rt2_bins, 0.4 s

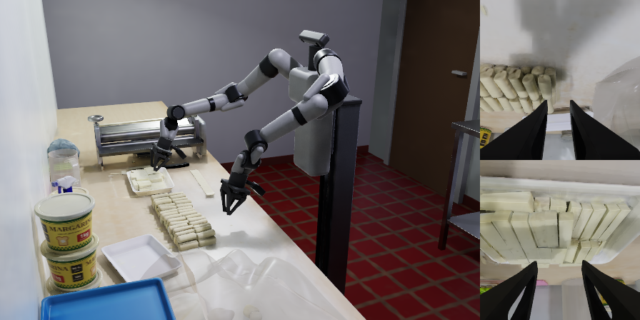R 579 -284 87, 44 2 -90, -4 100 0, 50. L 448 291 119, 34 5 -94, -12 99 0, 26. Camera 927 1694 837, -33 -88 -34, -94 35 0

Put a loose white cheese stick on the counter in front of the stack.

0 131 135 116 128 129 128 113 128 128 128 128 128 128 178
